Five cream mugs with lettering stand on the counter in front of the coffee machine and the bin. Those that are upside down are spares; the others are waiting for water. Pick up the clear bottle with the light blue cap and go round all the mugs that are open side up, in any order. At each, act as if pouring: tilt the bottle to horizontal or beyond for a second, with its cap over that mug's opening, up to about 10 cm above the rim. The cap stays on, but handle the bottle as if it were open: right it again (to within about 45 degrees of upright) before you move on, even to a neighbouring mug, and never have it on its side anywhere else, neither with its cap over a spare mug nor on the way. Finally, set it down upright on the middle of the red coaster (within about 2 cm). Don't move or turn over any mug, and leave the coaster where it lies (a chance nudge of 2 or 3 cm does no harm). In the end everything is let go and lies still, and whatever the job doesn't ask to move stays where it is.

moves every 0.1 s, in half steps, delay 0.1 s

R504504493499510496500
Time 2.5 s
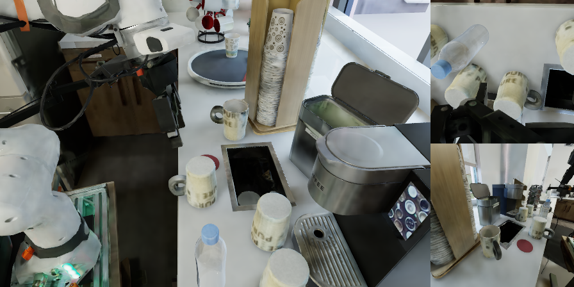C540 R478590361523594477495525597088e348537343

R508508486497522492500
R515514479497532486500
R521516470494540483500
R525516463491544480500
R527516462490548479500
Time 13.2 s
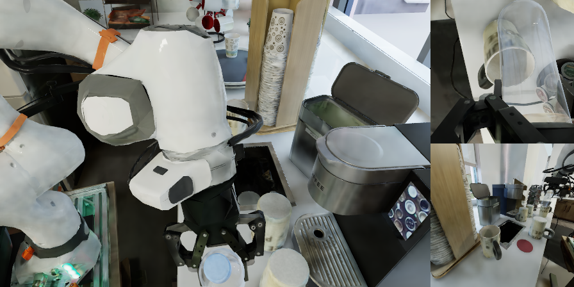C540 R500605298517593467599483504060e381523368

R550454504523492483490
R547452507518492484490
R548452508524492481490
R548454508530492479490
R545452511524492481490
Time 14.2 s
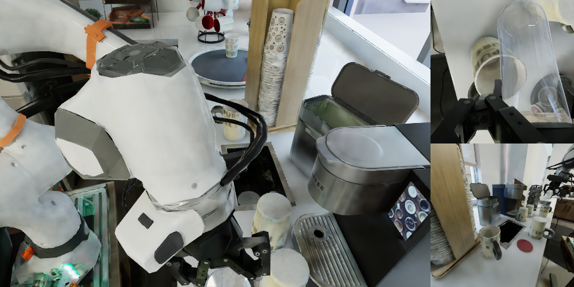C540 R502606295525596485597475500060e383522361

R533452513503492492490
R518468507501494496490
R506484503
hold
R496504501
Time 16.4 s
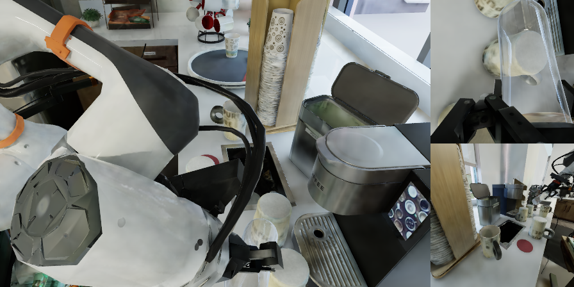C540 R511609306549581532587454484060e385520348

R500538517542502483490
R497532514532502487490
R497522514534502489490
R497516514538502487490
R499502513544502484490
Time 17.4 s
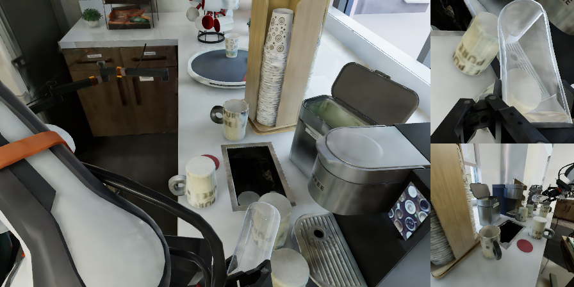C540 R511611308563544564576449460061e396520338

R501504504510502501490
R500502508508502503490
R497502508506502503490
R496502507506502503490
R496502507506502503490
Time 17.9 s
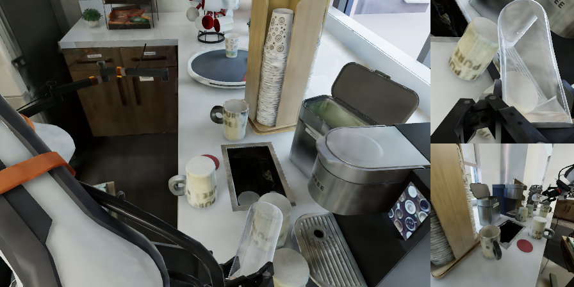C540 R512611308563542565576449459060e398520337

R496502507506502503490
R494504506
R496504504
R496502504
hold
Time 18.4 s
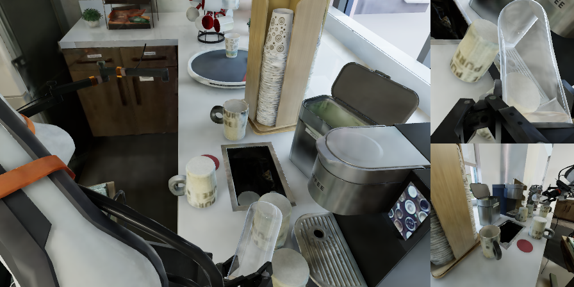C540 R512612308563542565576451458060e398520337

hold
hold
hold
hold
hold
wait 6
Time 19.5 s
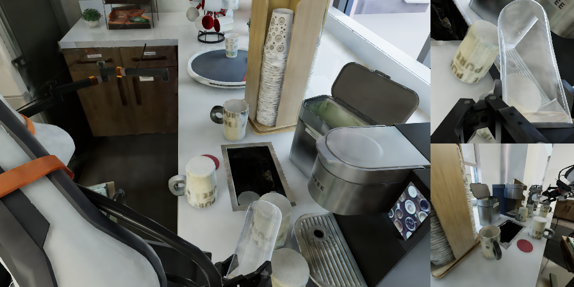C540 R511611309563541566576451458060e398520337

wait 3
R501510499486500506490
R501518499475500511490
R500522500460498517490
R497520503453498521490
R494508503449496523490
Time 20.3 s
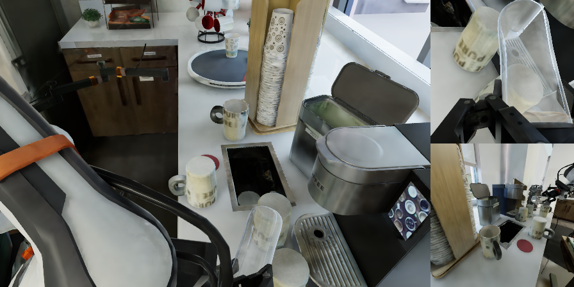C540 R512614308561554559579450464060e394520339

R490496499448496521490
R487482493446494520490
R483474486445494519490
R479470479444492517490
R476470473442490516490
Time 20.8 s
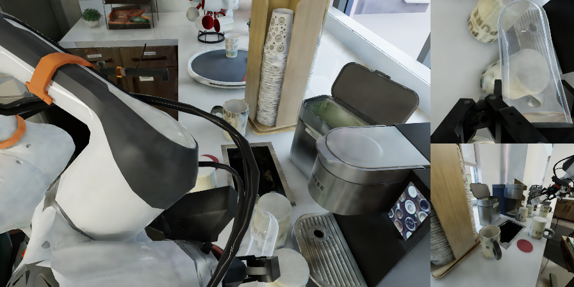C540 R512612308551575542586452481060e387520344

R474474469441488514490
R474480466442484513490
R474482463442482513490
R476484462443480512490
R477476461442476510490
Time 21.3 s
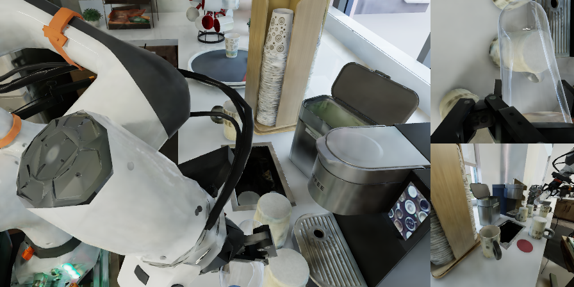C540 R507606305541590516590457506060e379522351

R479466462443474509490
R482464482446470506490
R483464500449464503490
R487476533456462502490
R489486554460462500490
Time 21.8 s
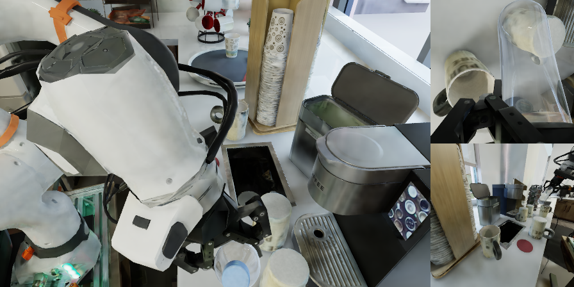C540 R504599305538593497588465531060e373524357

R495494571467464499490
R499498581473468499490
R503498582477470497490
R505498581480472497490
R506496582482474496490
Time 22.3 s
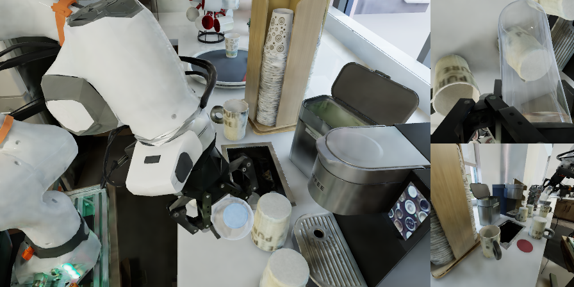C540 R503598320539592494582468548060e365527361

R507496581483476497490
R509498585484478496490
R512498588486480497490
R513498586489480497490
R516498589490480496490
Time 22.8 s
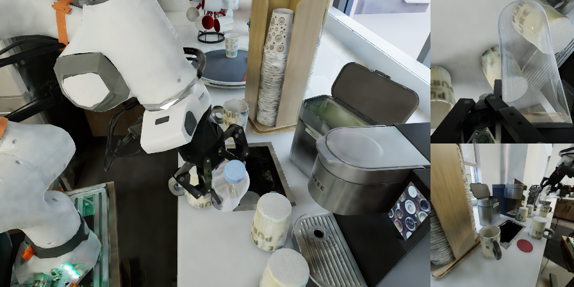C540 R503598339542591493574471560060e359531361

R516498592492480497490
R516498592493482496490
R517498593493482496490
R517498593493482496490
R517500593493482496490
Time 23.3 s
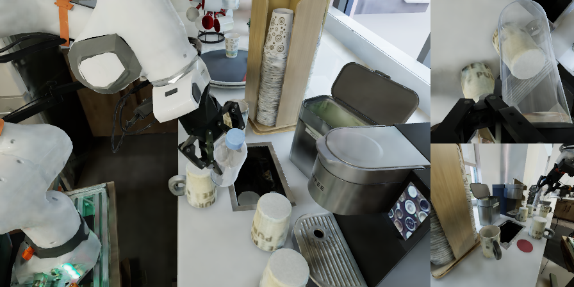C540 R504598356543590495568471567060e356532360

R519498595494482497490
R519498597494482497490
R522496597496482496490
R525496600497482497490
R527496603497480497490
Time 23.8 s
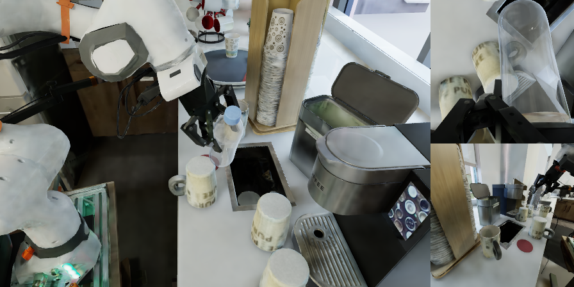C540 R503598371546589497562470573060e356532359

R530496603497480500490
R532496607497480500490
R533498609500480500490
R534498610500482500490
R533500612500480500490
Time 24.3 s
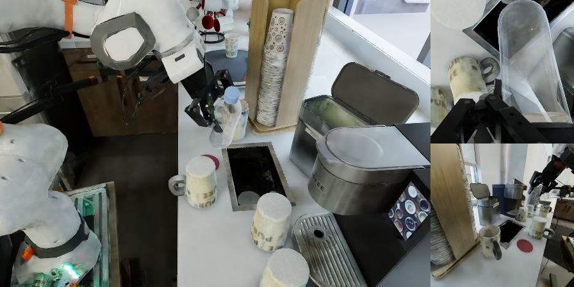C540 R504597390547588501554470578060e359530358

R532500613500480500490
R532500613500480500490
R530500614501480501490
R530500617501480501490
R530502617503480500490
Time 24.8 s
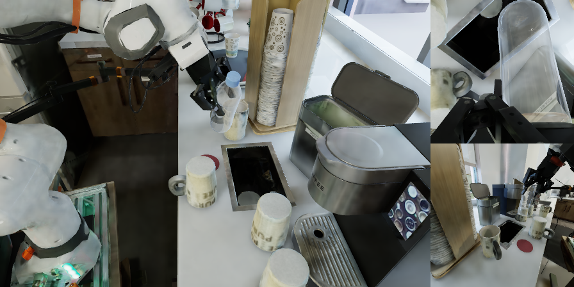C540 R505597408548588506547469582060e365527359

R529502619504480501490
R527504620504478501490
R527502617504478501490
R527502620504478501490
R527504620504478501490
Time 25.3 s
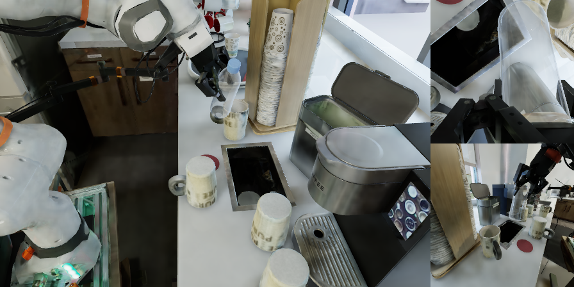C540 R505598424547587512540467585060e372525360

R527504620504478501490
R529504619507476501490
R530502617507476501490
R530502609507476501490
R529502588504480501490
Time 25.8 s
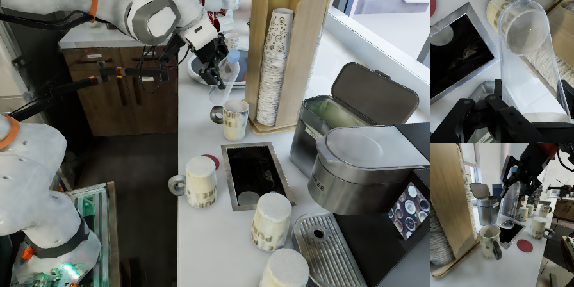C540 R505598442545587520532463587060e381522362

R527502578506480500490
R526502571506482500490
R523502568506482500490
R520502562506482500490
R519500558504482499490
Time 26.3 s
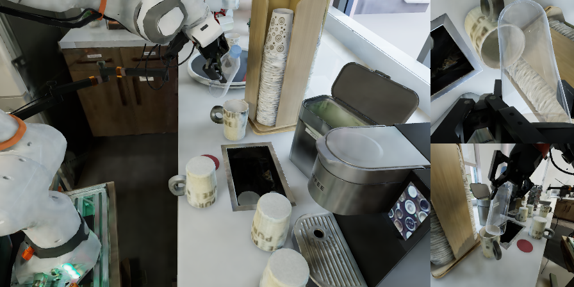C540 R506599454542587527526460588060e389521363

R519500549504482499490
R519498547503482497490
R519498544501482499490
R517498545501482499490
R519498544503482497490
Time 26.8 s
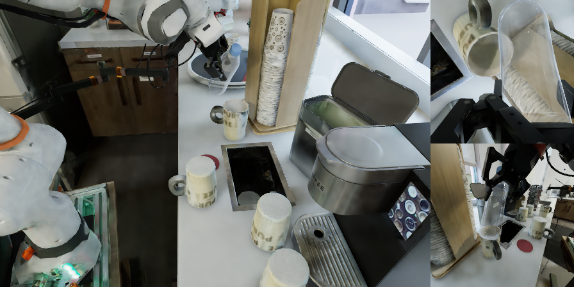C540 R506599458541586530524458588060e392520363

R519498538503484497490
R519498530501486499490
R517498525501488499490
R519498524500488497490
R517496523500488497490
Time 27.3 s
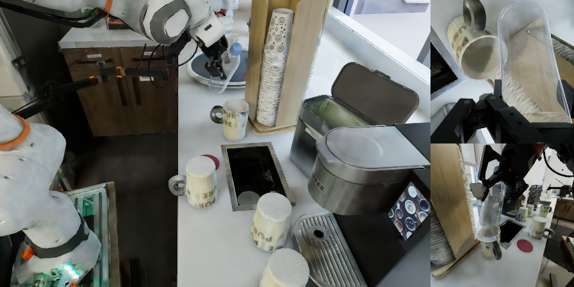C540 R506600460540586532521457588060e395520363

R516498521501490499490
R513500515500494500490
R509500508
R504500501
hold
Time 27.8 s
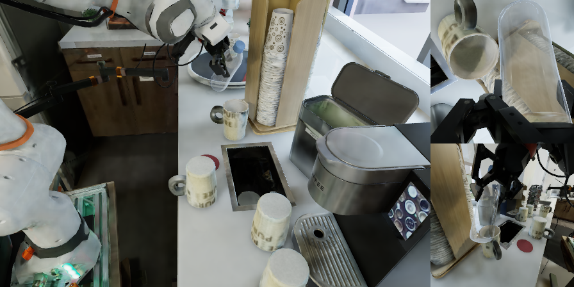C540 R508599463538586535517457588060e399520363

R500498494
R499500493
R499500493
R499498493
R499498493
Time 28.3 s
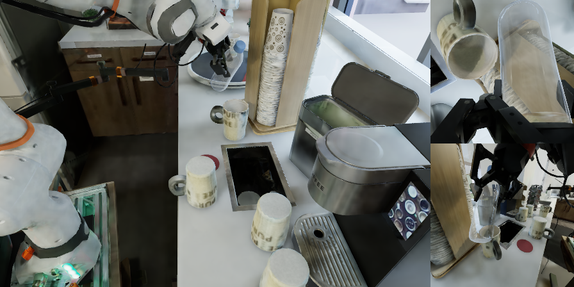C540 R508599463538586535517457589060e399520363

R497498494
R497498494
R496500496
R496502496
R496504496
R497504494
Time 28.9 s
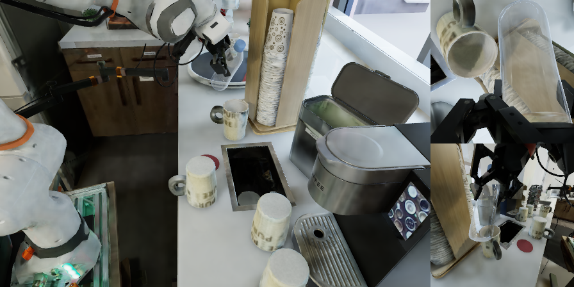C540 R508599463539585534517457589060e399520363

R497504494
R499504496
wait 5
R496504521507492501490
R492510542514484506490
R483526554524476510490
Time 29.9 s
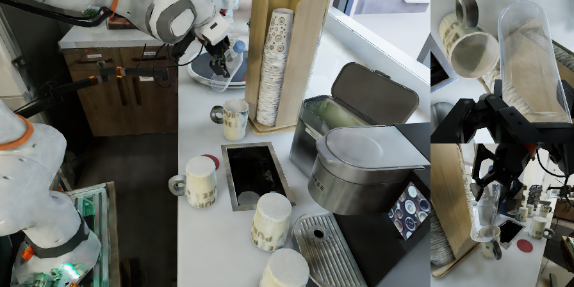C540 R508599463539586534517457589060e399520363

R479540561534470514490
R482560552540470517490
R485574541543472520490
R486578534543476520490
R486578531543478522490
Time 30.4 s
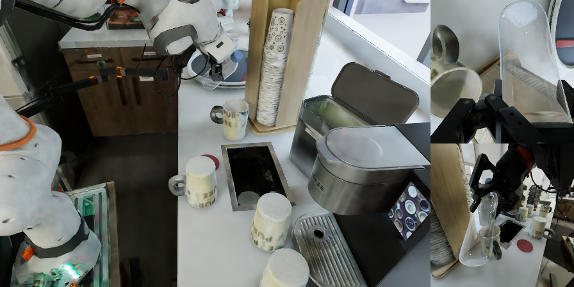C540 R502608471520578559510439578060e405521362

R487566530543480522490
R485556530543482525490
R486536528543484528490
R487520530543486528490
R492504528544490529490
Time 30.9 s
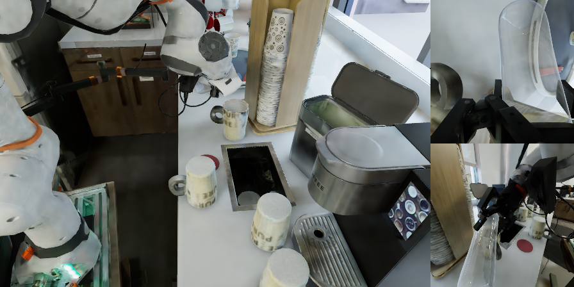C540 R498617473503565576514424564060e413522363

R497492525544492532490
R503484523544494532490
R507480521544496535490
R510478521544500535490
R511476520544500535490
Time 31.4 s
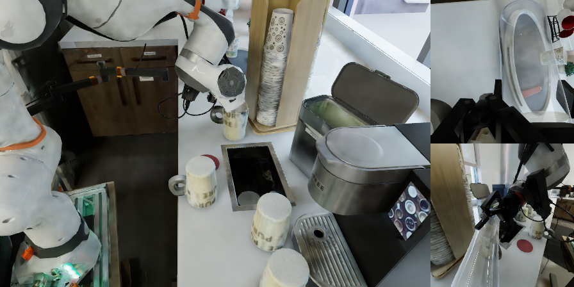C540 R495615474487541590530415543060e421523362

R514478517540502534490
R514478514538502532490
R516484513530502524490
R514492514520502514490
R514496514513502507490
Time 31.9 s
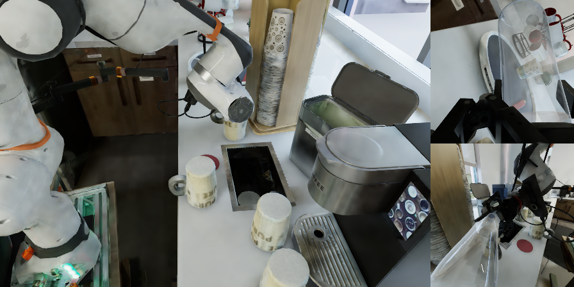C540 R495611474482522596544415528060e427525361

R511496514510500504490
R510496513510500504490
R510498513508500503490
R510502510507502504490
R509504508
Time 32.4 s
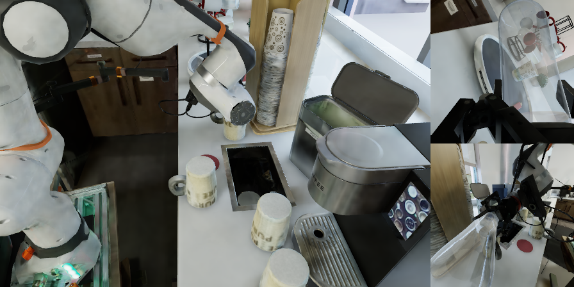C540 R496610476482519596546415526060e429526361

R503504506
R499502504
R496498504
R496496501
R497496500
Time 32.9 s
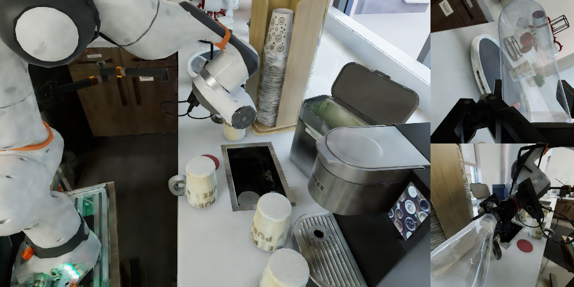C540 R497611476482517597547415524060e431527361

hold
R499500496
R499500496
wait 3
R497508497489500489490
R496516499480500480490
R496526499470500470490
R492530497464498465490
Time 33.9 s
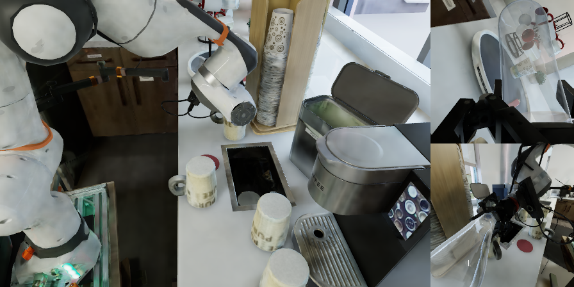C540 R498612477484524596542414528060e428526362

R491530494460498461490
R494530492459498459490
R497528486456498459490
R500526483456500459490
R504516479457500461490
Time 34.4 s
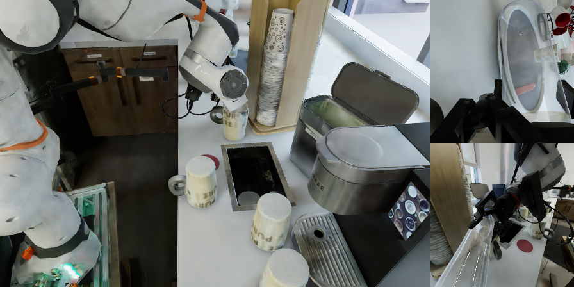C540 R498616477493548587521415549060e421524363

R506508477457500461490
R510488476457500461490
R513474473456502459490
R517454472456502459490
R518438470457502458490
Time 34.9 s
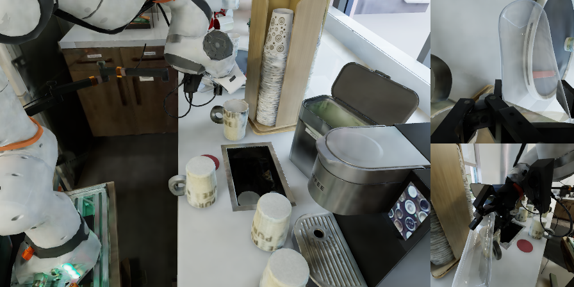C540 R501614474507569572501428569060e413522363

R521428467459502459490
R522424466460502458490
R518438462464496456490
R515454459470492453490
R510474453476482453490
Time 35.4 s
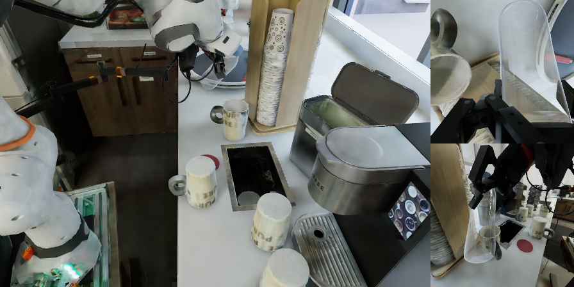C540 R503601470522579557486445582060e403520361

R504490448480474452490
R498498442484466453490
R494500438487460456490
R490498436491456460490
R490496436493452462490
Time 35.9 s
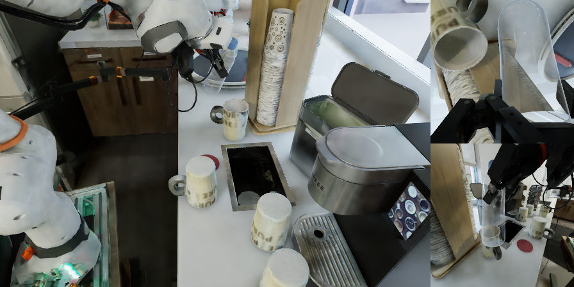C540 R501599460531578555457460581060e393520356

R488494438494450463490
R486496441496450465490
R481498439496448467490
R477500441494446469490
R477500441494444472490
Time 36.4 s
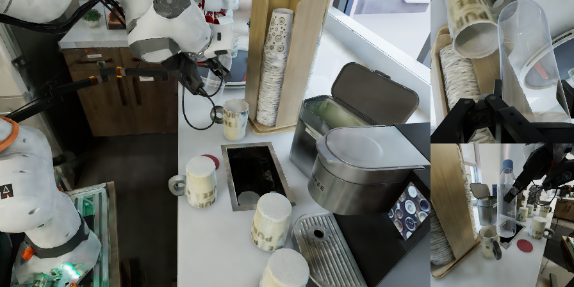C540 R499599449527573563429471564060e389520349

R476500442494444472490
R476504442494444475490
R477508444496444476490
R477514444496444476490
R479520442494444477490
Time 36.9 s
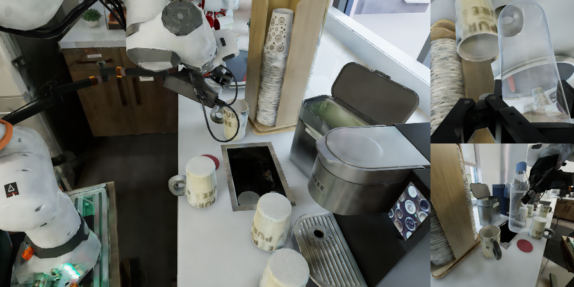C540 R495599439514571569409482537060e386520342

R480530441494444477490
R481536439491444477490
R480548438490442479490
R480558438489442480490
R484570442489444483490
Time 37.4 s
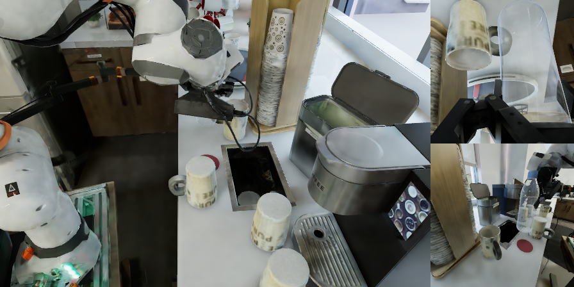C540 R490605428498571570400492505060e388521339

R490582445490448484490
R494592452489454486490
R496598459489458489490
R498598467490466490490
R501590476491474492490
